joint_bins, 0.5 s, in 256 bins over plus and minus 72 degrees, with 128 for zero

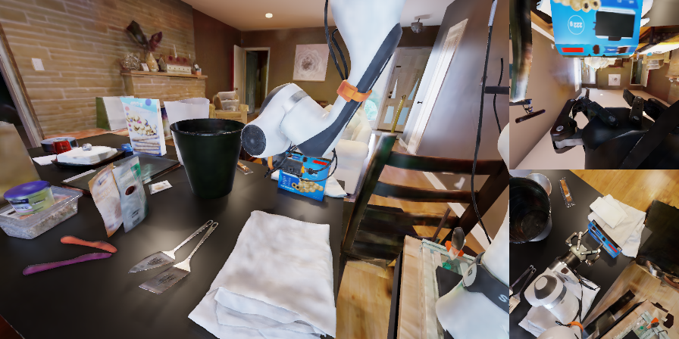R joints 29 17 -31 -133 -87 109 149, 507 -257 254, 9 -98 -16, 100 9 1, 81. Camera 218 419 430, 53 -74 -41, -80 -60 4

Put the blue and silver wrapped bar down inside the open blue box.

127 128 128 128 128 128 129 229
